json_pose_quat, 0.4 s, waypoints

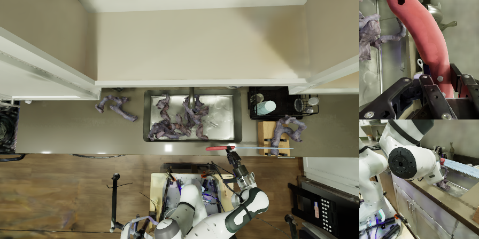R 350 -182 197, 86 44 -26, 30 -4 95, 30. Camera 420 54 1150, 9 6 -99, 5 -100 -6
{"arm": {"position": [0.350, -0.182, 0.197], "rotation": [0.272, 0.472, 0.637, 0.547], "gripper": 0.030}}

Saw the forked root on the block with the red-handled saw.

{"arm": {"position": [0.342, -0.130, 0.208], "rotation": [0.149, 0.563, 0.687, 0.435], "gripper": 0.000}}
